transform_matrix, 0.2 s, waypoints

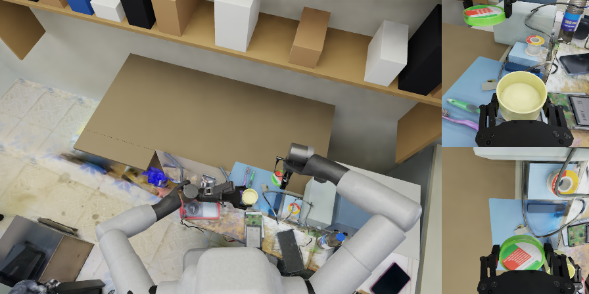R 418 -245 155, 0 0 -100, -96 29 1, 68. L 363 -104 75, -1 -95 -31, -100 1 0, 64. Camera 50 26 1245, 43 -1 -90, -3 -100 0
right matrix: -0.292 -0.957 -0.005 0.418 -0.957 0.292 0.004 -0.245 -0.002 0.006 -1.000 0.155; gripper: 0.068
left matrix: -0.003 -1.000 -0.008 0.363 -0.314 0.008 -0.949 -0.104 0.949 -0.001 -0.314 0.075; gripper: 0.064

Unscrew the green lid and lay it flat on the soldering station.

right matrix: -0.378 -0.926 -0.005 0.418 -0.926 0.378 0.005 -0.270 -0.003 0.006 -1.000 0.154; gripper: 0.028
left matrix: 0.005 -1.000 0.009 0.359 -0.311 -0.010 -0.950 -0.106 0.950 0.002 -0.311 0.075; gripper: 0.022
